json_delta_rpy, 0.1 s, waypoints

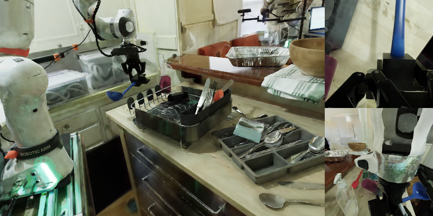R 436 407 162, -4 -5 -100, -70 71 -1, 46. Camera 182 -657 484, 31 85 -43, 92 -39 -10

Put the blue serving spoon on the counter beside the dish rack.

{"arm": {"position": {"x": 9.8, "y": 19.9, "z": -39.7}, "rotation": {"roll": -0.8, "pitch": 1.3, "yaw": -0.4}, "grip": 0.06}}
